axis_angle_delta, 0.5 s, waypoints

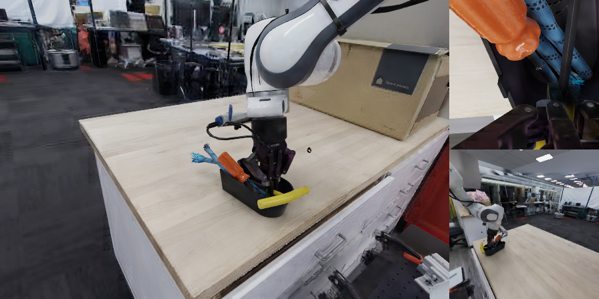R 385 186 56, -32 4 -95, -12 -99 0, 10. Camera 104 560 393, 68 -55 -48, -59 -80 8

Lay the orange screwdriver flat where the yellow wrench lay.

position: 0.8 -0.2 2.6; rotation: -0.45 0.43 0.78 0.4; gripper: 2.8
